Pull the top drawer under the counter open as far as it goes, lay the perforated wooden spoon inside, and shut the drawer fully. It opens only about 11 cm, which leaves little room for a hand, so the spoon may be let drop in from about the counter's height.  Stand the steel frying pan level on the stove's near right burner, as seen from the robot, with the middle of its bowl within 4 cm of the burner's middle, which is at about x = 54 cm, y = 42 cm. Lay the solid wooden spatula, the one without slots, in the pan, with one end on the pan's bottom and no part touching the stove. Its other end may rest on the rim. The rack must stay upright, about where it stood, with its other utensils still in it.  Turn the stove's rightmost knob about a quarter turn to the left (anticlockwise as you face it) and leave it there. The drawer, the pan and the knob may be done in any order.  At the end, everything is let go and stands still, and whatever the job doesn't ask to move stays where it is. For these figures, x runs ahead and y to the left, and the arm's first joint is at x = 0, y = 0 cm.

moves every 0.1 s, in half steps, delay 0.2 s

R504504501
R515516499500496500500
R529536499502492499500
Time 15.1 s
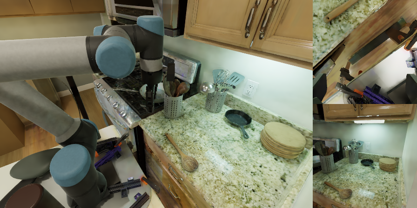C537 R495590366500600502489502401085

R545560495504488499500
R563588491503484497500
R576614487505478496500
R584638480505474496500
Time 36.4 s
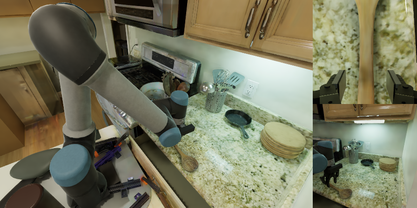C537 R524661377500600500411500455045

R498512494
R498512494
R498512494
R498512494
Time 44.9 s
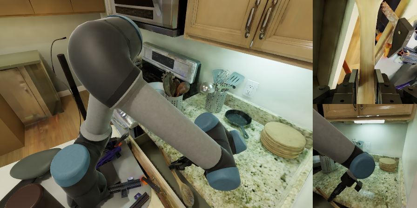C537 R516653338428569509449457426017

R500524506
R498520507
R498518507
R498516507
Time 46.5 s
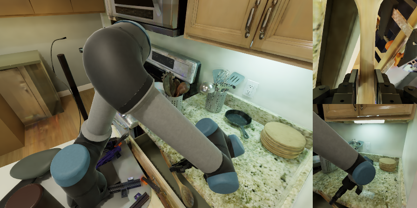C537 R517660339428569509449456426017

R504506505
R504506505
R504506505500498500528
R502504506500498500528
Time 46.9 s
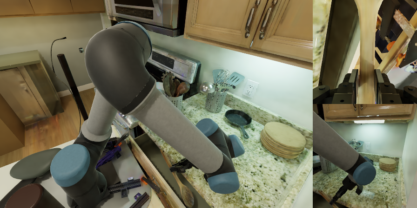C537 R518660339428569509449456426017

R501502504500498500528
R501502504499498498528
R501500502499498498521
R501500502499500498507
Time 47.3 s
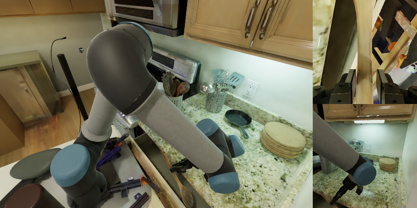C537 R518661340428569509450456425031

hold
hold
hold
hold
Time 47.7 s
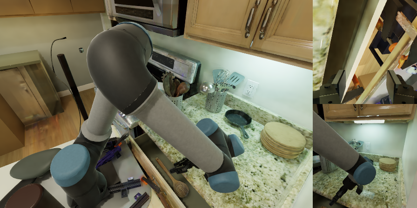C537 R518661340428569508450457425045

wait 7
R499492498505492496500
R499482496508484491500
R499468492512470485500
R499456490516460478500
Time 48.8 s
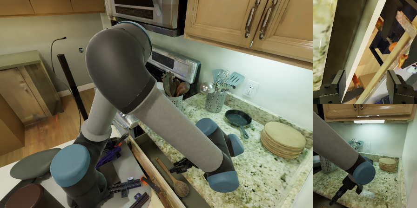C537 R518661340429570508450457425045

R499452485517452475500
R498450482519446470500
R498458475519444470493
R497464472519444468493
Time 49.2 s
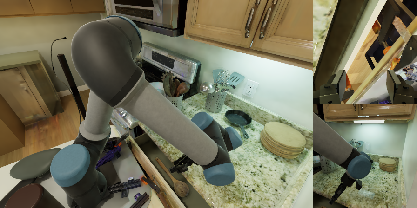C537 R518656339433575503458465416045

R497470467519444468488
R497474465519444468488
R496476463521444468488
R495476461521442469490
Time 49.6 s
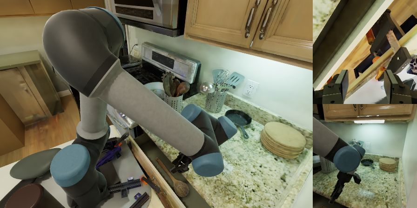C537 R518651335444583495475477406039

R495478461521442469489
R497478461519444470490
R497478461519444468489
R497478461519444468490
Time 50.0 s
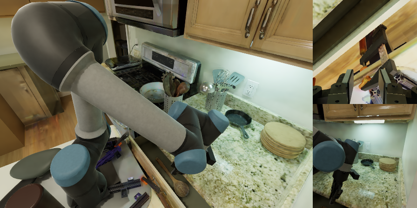C537 R517648331457590491495488401028

R497478461519444468488
R497478461519444468489
R495476461519444468489
R495476461521444468490
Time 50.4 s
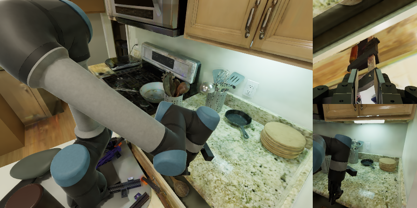C537 R517646327471595490517495402018

R496476463521444468489
R496478463521444468490
R497480467517450471491
R498482469514454474492
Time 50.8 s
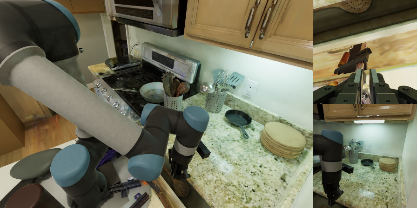C537 R516643322486599494539500408009

R499488477511468482500
R499492485506478487500
R499496492504488492500
R501498496501494497500
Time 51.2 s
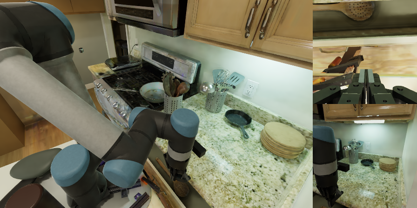C537 R516641319498600499556501417001

hold
hold
hold
R503510497
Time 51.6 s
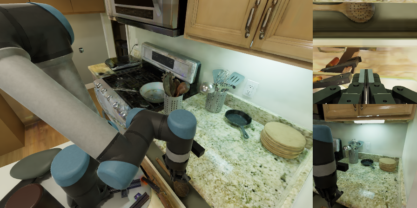C537 R515640318500600500559500419001

R508534491
R513568483501500497499
R515608476
R512640473
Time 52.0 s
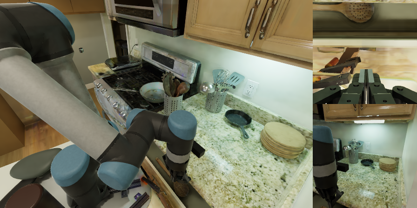C537 R516642318500600500559500419001

R503660472503500497499
R492666475
R479656482503502497499
R473634488
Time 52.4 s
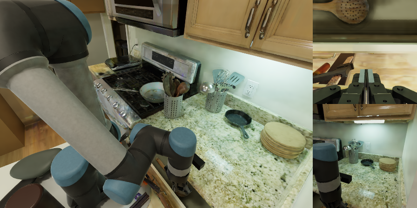C537 R518656314501600501559500420001

R473600495
R480566498
R485538501
R492520501
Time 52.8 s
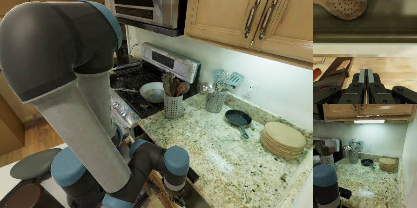C537 R516673312503600502559500419001

R494510502
R496506501
R499504503
hold
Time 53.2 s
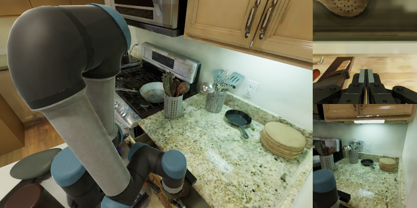C537 R514676312503600502559500419001

hold
hold
hold
R503512501501500497499
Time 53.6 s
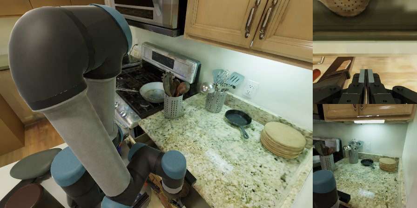C537 R514676312502600502559500419001

R503522501
R503534503
R503538503503498497499
R511536507504498494499
R519534513508500491499
R525530519509500489499
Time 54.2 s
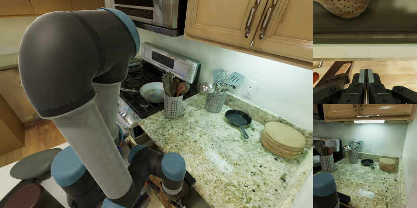C537 R515680313503600503559500419001

R527524518508500487499
R531522521510500486499
R533520523511500483499
R534520524513500481499
